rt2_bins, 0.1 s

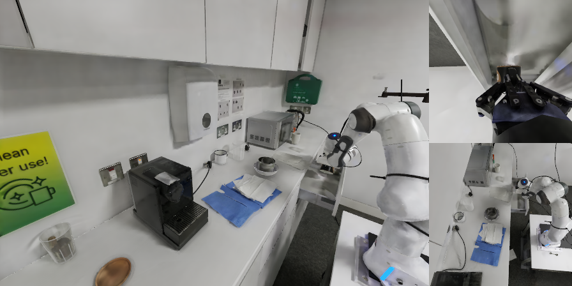R 305 -632 -34, 2 -55 -84, 100 0 2, 19. Camera 228 786 590, 60 -72 -36, -77 -64 -1

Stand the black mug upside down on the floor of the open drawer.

0 128 128 126 127 128 128 254
